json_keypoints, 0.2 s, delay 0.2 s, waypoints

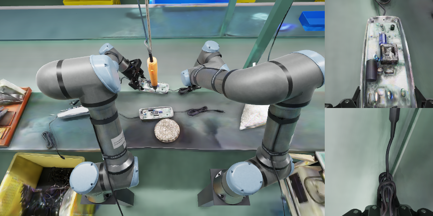R 553 -156 33, -8 23 -97, -96 -29 1, 18. L 580 126 37, -11 -56 -82, -98 19 0, 71. Camera -139 -12 983, 50 2 -86, 1 -100 -2
{"right": {"points": [562.5, -184.1, 149.4, 571.1, -150.9, 32.9, 534.8, -162.0, 33.2]}, "left": {"points": [592.9, 193.6, 135.5, 535.1, 134.9, 36.9, 624.8, 117.5, 37.1]}}

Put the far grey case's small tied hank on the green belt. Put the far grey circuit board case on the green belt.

{"right": {"points": [702.0, -172.4, 146.7, 703.6, -141.8, 30.2, 684.2, -146.6, 30.4]}, "left": {"points": [704.9, 205.2, 131.8, 674.8, 138.6, 33.3, 725.3, 134.9, 33.4]}}
